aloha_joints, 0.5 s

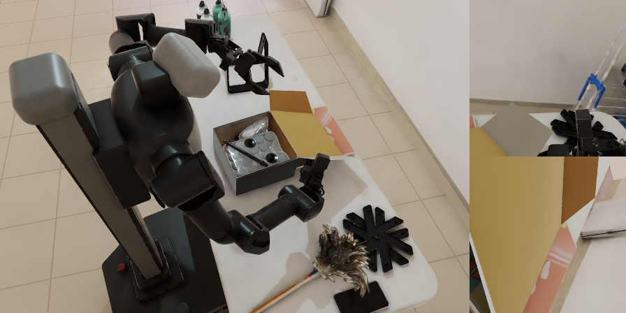R joints -22 -11 19 -66 -8 13 39, 579 -28 70, 55 73 -41, 75 -65 -15, 0. L joints -6 73 -8 -134 5 8 -32, 465 130 388, 57 -71 -42, -57 4 -82, 80. Camera -65 -655 1242, 25 53 -81, 91 -42 0
[-0.101, 1.275, -0.145, -2.335, 0.084, 0.138, -0.557, 0.86, -0.385, -0.187, 0.337, -1.151, -0.146, 0.227, 0.680, 0.00]

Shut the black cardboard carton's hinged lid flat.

[-0.101, 1.275, -0.145, -2.335, 0.084, 0.138, -0.557, 0.86, -0.383, -0.189, 0.280, -1.143, -0.445, 0.289, 0.720, 0.00]
